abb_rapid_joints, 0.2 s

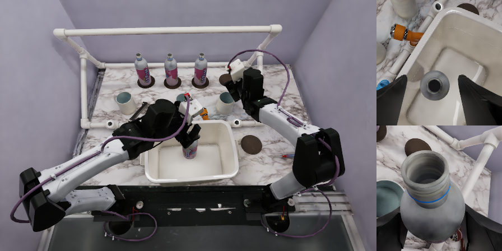R joints 16 91 61 6 15 -29, 465 -228 189, 92 1 -39, 23 -82 52, 64. L joints -51 70 60 -18 6 2, 228 3 238, 47 -75 -47, -84 -54 0, 74. Camera -112 25 855, 49 -1 -87, -2 -100 0
T_ROB_R: MoveAbsJ [15.9,90.8,61.3,6.2,14.8,-29.0], vmax, fine, tool0;
T_ROB_R: g_MoveTo 64.2;
T_ROB_L: MoveAbsJ [-51.4,70.0,59.8,-17.9,6.1,2.5], vmax, fine, tool0;
T_ROB_L: g_MoveTo 74.3;

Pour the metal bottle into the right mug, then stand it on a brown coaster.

T_ROB_R: MoveAbsJ [10.6,96.4,73.7,11.7,4.0,-12.8], vmax, fine, tool0;
T_ROB_R: g_MoveTo 57.6;
T_ROB_L: g_MoveTo 74.0;
